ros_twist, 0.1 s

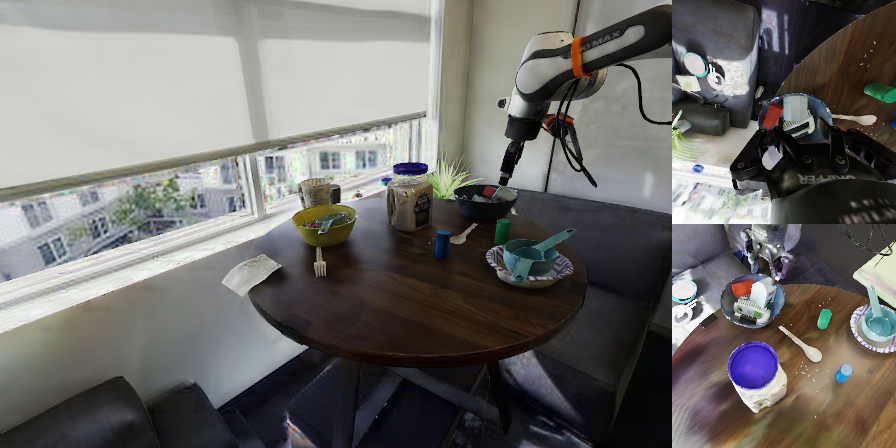R 621 -306 113, 18 -3 -98, -19 98 -7, 63. Camera 295 642 374, 68 -63 -37, -70 -71 -7

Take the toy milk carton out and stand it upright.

twist: {linear: {x: -0.004, y: -0.001, z: -0.003}, angular: {x: 0.00, y: 0.00, z: 0.00}}
gripper: {position: 0.063}
